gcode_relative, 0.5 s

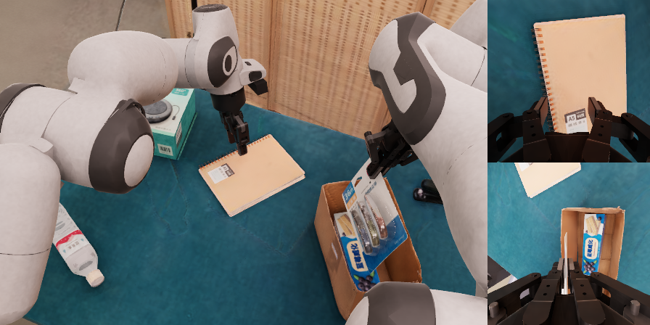R 567 -109 293, -19 26 -95, 54 -78 -32, 4. L 689 215 61, -17 -25 -95, -63 -71 30, 50. Camera -1 -119 1001, 55 25 -80, 42 -91 0

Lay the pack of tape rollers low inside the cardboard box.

T1 G91 G1 X0.0 Y0.0 Z0.0 A0.0 B0.0 C0.0 S0.4
T2 G91 G1 X4.4 Y-0.3 Z-4.9 A0.3 B1.1 C1.8 S50.0
